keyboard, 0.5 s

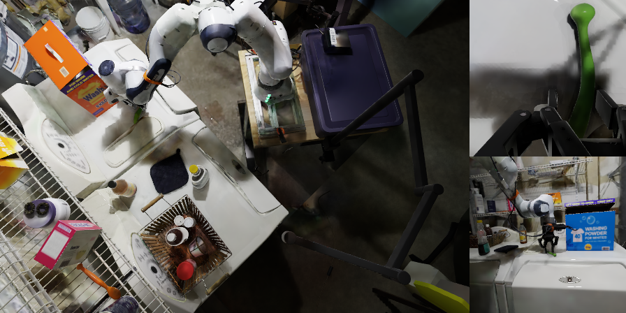R -485 1175 560, 0 100 0, 97 0 -23, 41. Camera 1192, 0 97 25, 100 0 0

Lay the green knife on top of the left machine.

> x41
